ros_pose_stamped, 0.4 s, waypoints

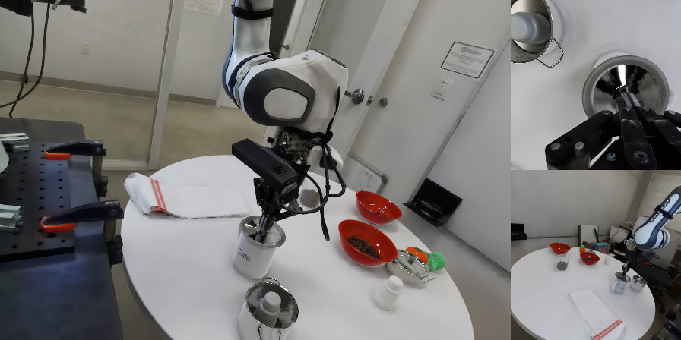R 493 -130 116, -2 0 -100, -18 98 0, 2. Camera 123 -516 476, 56 72 -42, 83 -48 28
pose: {position: {x: 0.4934, y: -0.1297, z: 0.1161}, orientation: {x: 0.088, y: -0.996, z: -0.001, w: 0.008}}
gripper: {position: 0.0021}

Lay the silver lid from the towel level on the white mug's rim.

pose: {position: {x: 0.4922, y: -0.1292, z: 0.1159}, orientation: {x: 0.097, y: -0.995, z: 0.000, w: 0.002}}
gripper: {position: 0.0392}
